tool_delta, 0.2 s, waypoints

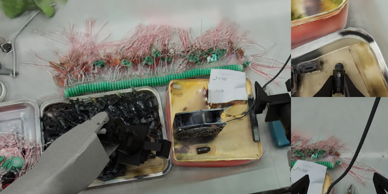R 325 851 333, -13 38 92, 99 -1 15, 89. L 4 1001 185, 43 90 -9, -22 0 -97, 16. Camera 1022, 0 94 33, 100 0 0

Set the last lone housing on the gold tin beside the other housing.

R502500500500500500499 L503502493500500500494
